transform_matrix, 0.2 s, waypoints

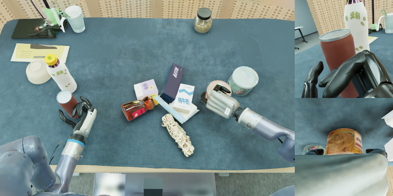R 448 -234 47, 63 -13 -77, 20 98 0, 89, tips -17 74 137, -22 150 142, -35 75 101, -46 77 80, -64 76 77. L 363 322 83, 64 76 -12, 73 -65 -21, 82, tips 5 75 140, 15 147 146, 28 73 101, 37 82 77, 52 86 66. Camera 16 -3 872, 44 5 -90, 6 -100 -2
right matrix: -0.751 0.199 0.630 0.448 0.150 0.980 -0.130 -0.234 -0.643 -0.003 -0.766 0.047; gripper: 0.089; thumb: -0.017 0.074 0.137; index: -0.022 0.150 0.142; middle: -0.035 0.075 0.101; ring: -0.046 0.077 0.080; little: -0.064 0.076 0.077
left matrix: 0.232 0.730 0.643 0.363 -0.047 -0.652 0.757 0.322 0.972 -0.206 -0.117 0.083; gripper: 0.082; thumb: 0.005 0.075 0.140; index: 0.015 0.147 0.146; middle: 0.028 0.073 0.101; ring: 0.037 0.082 0.077; little: 0.052 0.086 0.066

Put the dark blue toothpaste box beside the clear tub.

right matrix: -0.751 0.197 0.630 0.419 0.149 0.980 -0.129 -0.228 -0.643 -0.003 -0.766 0.053; gripper: 0.096
left matrix: 0.233 0.730 0.643 0.350 -0.047 -0.652 0.757 0.306 0.971 -0.207 -0.117 0.090; gripper: 0.088; thumb: 0.005 0.075 0.139
